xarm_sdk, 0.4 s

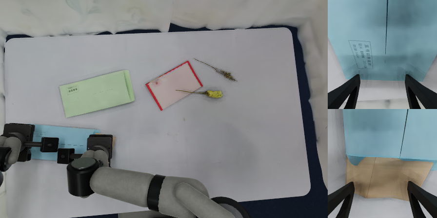R 350 172 21, -1 5 -100, 100 -8 -1, 69. L 407 408 19, 3 18 -98, -99 15 0, 59. Camera 414 17 742, 9 -7 -99, -7 -100 6
right.set_servo_cartesian([349.9, 172.0, 20.9, -179.3, -2.9, 85.4])
right.set_gripper_position(656)
left.set_servo_cartesian([406.6, 407.5, 18.9, -179.8, 10.4, -98.6])
left.set_gripper_position(554)

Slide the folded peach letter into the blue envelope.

right.set_servo_cartesian([359.5, 159.3, 25.7, -180.5, -19.8, 84.1])
right.set_gripper_position(531)
left.set_servo_cartesian([403.7, 405.8, 15.7, -180.2, 10.1, -98.9])
left.set_gripper_position(551)
